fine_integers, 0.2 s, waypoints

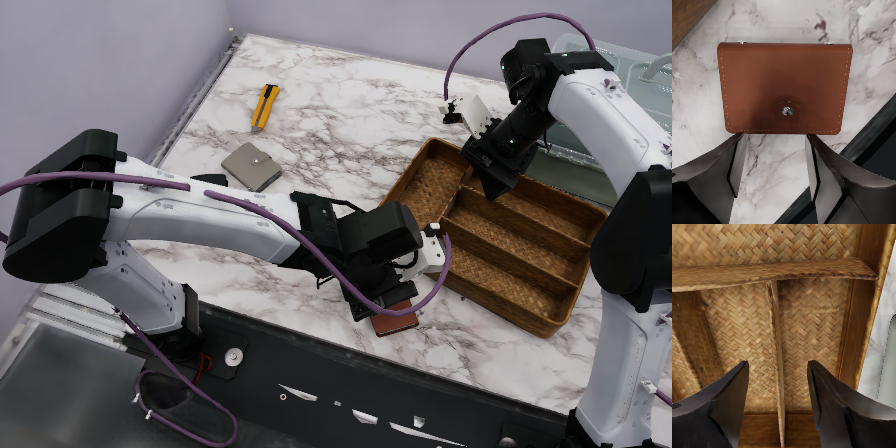R 400 -120 97, 6 26 -96, 95 -30 -2, 46. L 153 32 56, 27 -40 -88, -83 -56 0, 46. Camera -119 0 714, 49 16 -85, 30 -95 -1
40050,-12035,9738,-23826,-17467,-3071,4624,15334,3154,5555,25046,-13306,6396,4587

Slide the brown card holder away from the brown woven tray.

39828,-12087,9825,-23613,-17918,-2756,4524,15445,2876,5942,24971,-13277,6512,4582
